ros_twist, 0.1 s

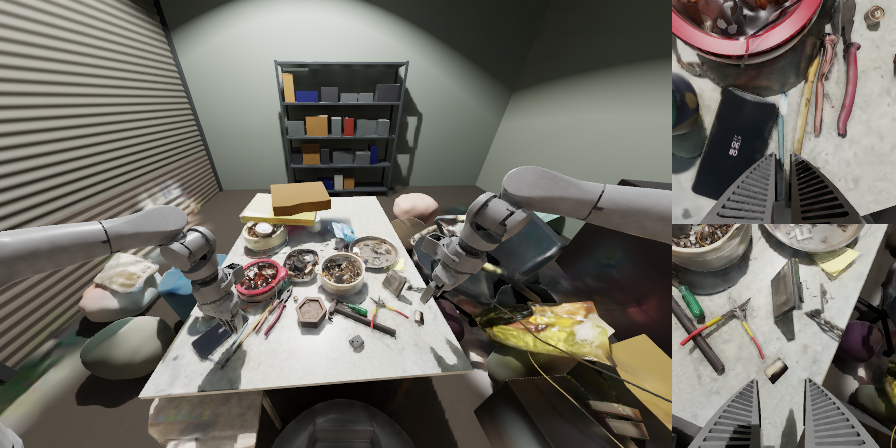R 441 -272 140, 17 6 -98, 50 -87 3, 52. L 383 350 54, 0 0 -100, -26 -97 0, 15. Base. Camera 47 26 665, 84 0 -54, 0 -100 0

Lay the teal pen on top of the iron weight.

right_twist: {linear: {x: 0.000, y: 0.000, z: 0.000}, angular: {x: 0.00, y: 0.00, z: 0.00}}
right_gripper: {position: 0.051}
left_twist: {linear: {x: -0.005, y: 0.007, z: -0.024}, angular: {x: -0.01, y: 0.00, z: -0.08}}
left_gripper: {position: 0.014}
cmd_vel: {linear: {x: 0.000, y: 0.000}, angular: {z: 0.00}}
